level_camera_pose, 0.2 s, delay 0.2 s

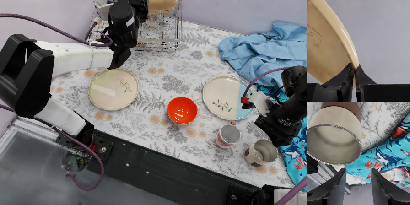R 378 576 199, -2 100 -3, 63 4 77, 30. L -29 378 614, 5 -12 99, -6 -99 -12, 3. Camera 697, 0 87 49, 100 0 0
R594644300498600497563504577030 L493594404505488599494401488003

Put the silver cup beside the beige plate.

R594644300498600497563504577029 L492607405507488599495401488000
